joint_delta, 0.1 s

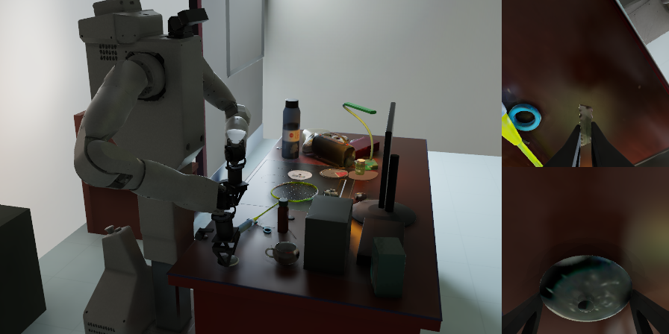R joints -46 -68 90 114 64 31 51, 383 -272 33, 11 1 -99, -11 99 0, 73. L joints 18 49 -68 -126 -52 35 82, 261 93 63, 1 -4 -100, -82 58 -3, 9. Camera 963 -1655 905, -32 88 -34, 94 34 0

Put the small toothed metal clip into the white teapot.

R500500500500500500500496 L467533556465571484417494
